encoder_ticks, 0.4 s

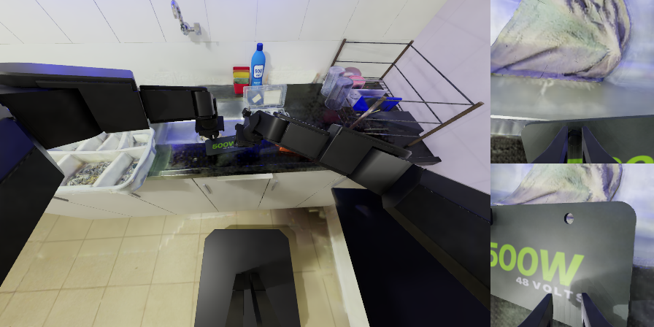R joints -50 16 71 -88 -90 -44 48, 566 51 20, 14 53 -84, 22 -84 -49, 18. L joints 74 -26 -99 84 111 63 -48, 601 151 17, 7 3 -100, 12 -99 -2, 9. Torso joints 20. Base. Camera 219 24 468, 50 -1 -87, 0 -100 1
1475,2225,2853,1052,1019,1549,2596,18,2888,1754,919,3003,3314,2767,1507,9,20,0,0,2048

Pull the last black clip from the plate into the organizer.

1469,2225,2852,1046,1019,1523,2605,19,2919,1750,918,3035,3322,2775,1483,2,20,0,0,2048
